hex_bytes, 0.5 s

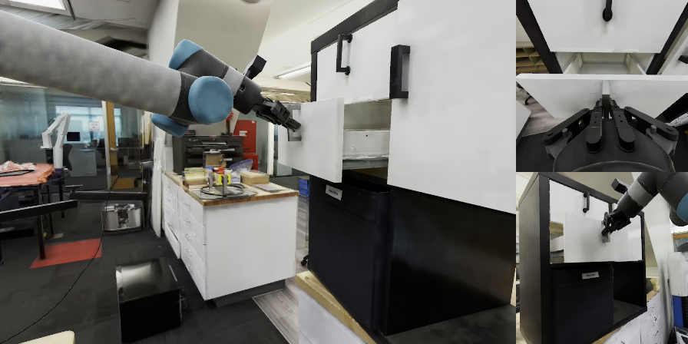R 81 -18 686, 85 48 23, 29 -5 -96, 12. Camera 484, 0 14 99, 100 -2 0

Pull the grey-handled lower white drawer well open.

7447FC6B9800800800FFF
